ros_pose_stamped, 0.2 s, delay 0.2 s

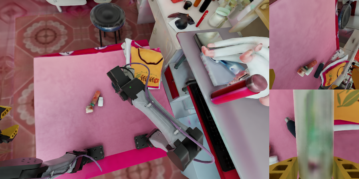R 302 -86 156, 42 -8 -90, -30 -95 -5, 38. L 235 408 204, 66 -38 -65, 61 -25 75, 93. Camera 87 -19 776, 29 -17 -94, -22 -97 11
right_pose: {position: {x: 0.3022, y: -0.0863, z: 0.1561}, orientation: {x: 0.963, y: -0.157, z: 0.218, w: 0.007}}
right_gripper: {position: 0.0378}
left_pose: {position: {x: 0.2349, y: 0.4083, z: 0.2040}, orientation: {x: 0.766, y: 0.490, z: 0.194, w: 0.369}}
left_gripper: {position: 0.0930}

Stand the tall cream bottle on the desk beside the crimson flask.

right_pose: {position: {x: 0.2702, y: -0.1408, z: 0.2167}, orientation: {x: 0.909, y: -0.337, z: 0.229, w: -0.084}}
right_gripper: {position: 0.0000}
left_pose: {position: {x: 0.2349, y: 0.4082, z: 0.2040}, orientation: {x: 0.765, y: 0.490, z: 0.193, w: 0.370}}
